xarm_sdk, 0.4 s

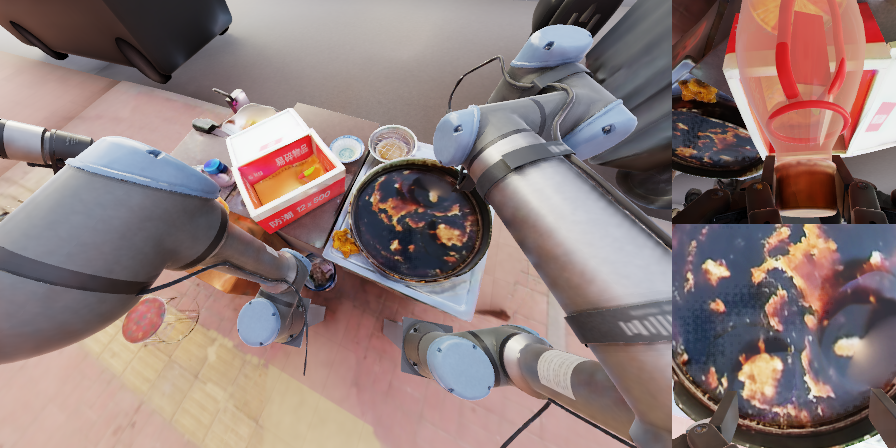R 475 -239 285, 0 0 -100, 100 -2 0, 87. L 343 582 398, 38 -54 -75, 81 58 0, 39. Camera 82 2 767, 38 15 -91, 17 -98 -9
right.set_servo_cartesian([474.7, -239.5, 284.8, -179.9, 0.2, 88.9])
right.set_gripper_position(846)
left.set_servo_cartesian([343.0, 581.7, 398.3, -179.7, 41.5, 125.7])
left.set_gripper_position(374)

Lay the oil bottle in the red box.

right.set_servo_cartesian([474.8, -239.4, 284.7, -179.9, 0.3, 88.9])
right.set_gripper_position(844)
left.set_servo_cartesian([423.5, 512.6, 485.7, -180.1, 34.9, 127.3])
left.set_gripper_position(0)
